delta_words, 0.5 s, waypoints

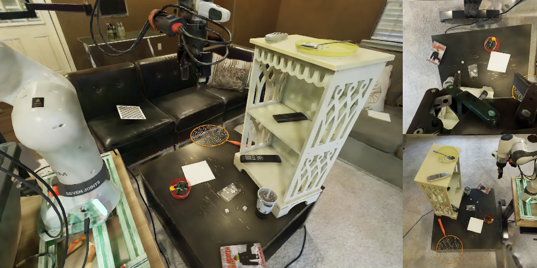R -31 219 561, -7 100 -2, -51 -2 86, 84. Camera 900, -1 58 81, 100 1 0

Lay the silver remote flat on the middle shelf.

R right 50 up 54 away 45 tipaway 6 ccw 3 tipright 7 open 1
